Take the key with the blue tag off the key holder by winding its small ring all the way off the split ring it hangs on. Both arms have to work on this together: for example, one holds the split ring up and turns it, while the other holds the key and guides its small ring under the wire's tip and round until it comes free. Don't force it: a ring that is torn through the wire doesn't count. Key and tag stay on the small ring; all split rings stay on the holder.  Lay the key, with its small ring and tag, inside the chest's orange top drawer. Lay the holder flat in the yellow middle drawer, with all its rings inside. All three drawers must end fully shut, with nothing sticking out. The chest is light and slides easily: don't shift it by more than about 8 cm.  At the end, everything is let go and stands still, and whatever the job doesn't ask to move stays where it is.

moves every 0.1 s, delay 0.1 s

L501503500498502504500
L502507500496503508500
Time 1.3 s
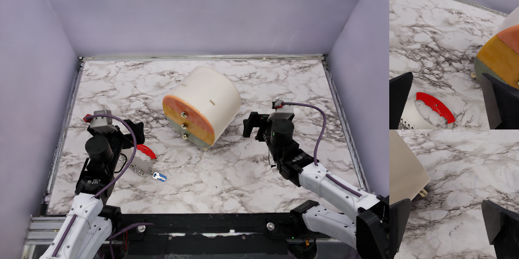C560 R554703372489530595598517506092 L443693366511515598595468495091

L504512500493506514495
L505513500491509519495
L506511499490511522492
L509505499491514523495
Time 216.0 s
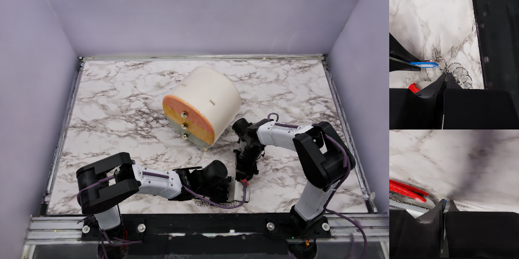C560 R536739326472592472596524483004 L534732314580560495485511402003

R502499502503501502497 L504494500
R502500502503501502497 L504494500
R502500502503502502497 L504495500
R502500502503502502497 L503495500
R502500502503502502497 L504495500
R502500502503502502497 L504495500
R502500502503502502497 L503495500
R502500502503502502497 L503495500
R502500502503502502497 L503495500
R502500502503502502497 L503495500
R502500502503502502497 L503496501
R502500502503502502497 L503496501
R502500502503502502497 L503497501
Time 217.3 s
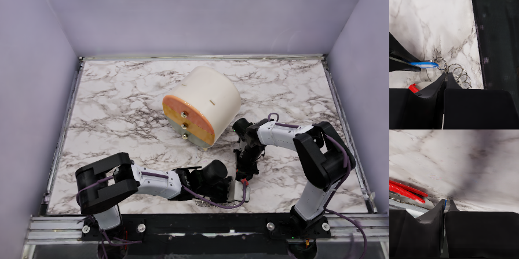C560 R536739326471592472595525483004 L534731314580559495485511402003

R502500502503502502497 L503497500
R502500502503502502497 L503497501
R502500502503502502497 L503497501
R502500502503502502497 L503497501
R502500502503501502497 L503497501
R502500502503501502497 L503497501
R502500502503502502497 L503497501
R501500502503502502497 L503497501
R501500501503502502497 L503498501
R501500500503502502497 L503498501
R501500499503502502497 L503499501
R501500497503502502497 L503500501
R500500497503501502497 L502501501
R500500497503502502497 L502501502
R500500497502502501497 L502502502
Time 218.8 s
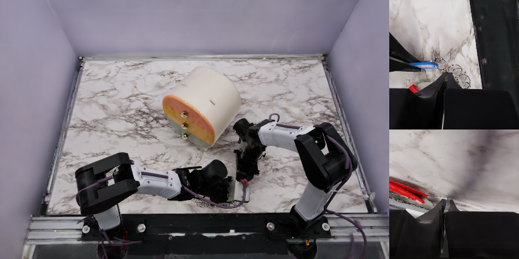C560 R536738326471592473595525484004 L534731314581559494485511402003

R500500498502502501497 L502502502
L502502503
R500501498502502501497 L502502503
R500501498502502501497 L502502503
R500501498502502501497 L502502503
R500501499502502501497 L501502503
R500501499502502501497 L501502503
R500500498502502502497 L501502502
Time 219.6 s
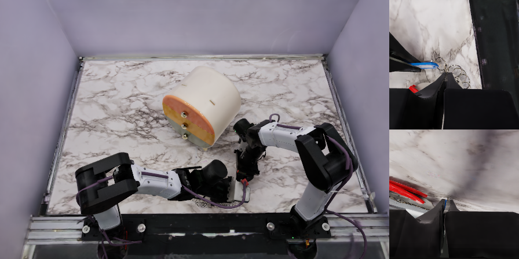C560 R537738326471592473595525484004 L535731314581559494485511402003

R500500498502502502497 L501502502
R499500497502502502497 L500501502
R498500495501502502497 L500501502
R498499495
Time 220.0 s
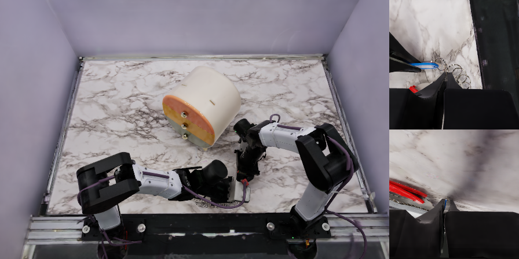C560 R537739326471592475595526484004 L535731314581558494485511402003

R499500495
R499500495
R499500495
R499499495
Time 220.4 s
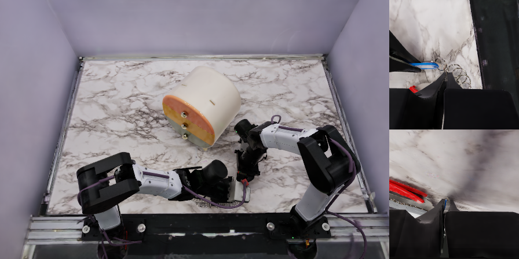C560 R537739326470592476595527484004 L535731314581558494485511402003

R499499495
R499499495
R499499495
R499499496
R499499496
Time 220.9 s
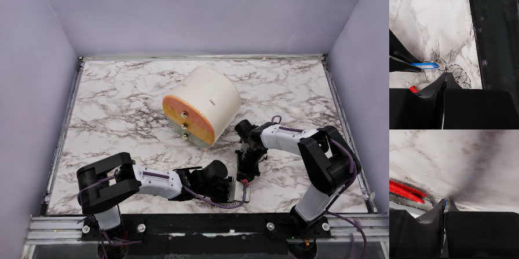C560 R537739326470593477595526483004 L535731313581558494484511402003

R499499497 L499500502
R499499497 L499500502
R499499497 L499500502
R499499497
R499499497
R500499497
R500499497
R500499497
R500499497
R500499498
R500499498
R500499498
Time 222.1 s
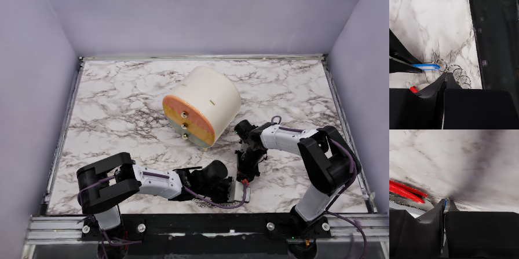C560 R537739325470592476595526483004 L535731314581558494485511402003

R501499498
R502500499 L498502499
R502500499 L498502500
R502500499 L498502499
R502500499 L498502499
R502500499 L498503499
R502500499 L498503500
R502500499 L498504500
R502500499 L498506500
R502500499 L498507500
R502500500 L498508500
R502500500 L498509500
R502500500 L498510500
R502500501 L497511500
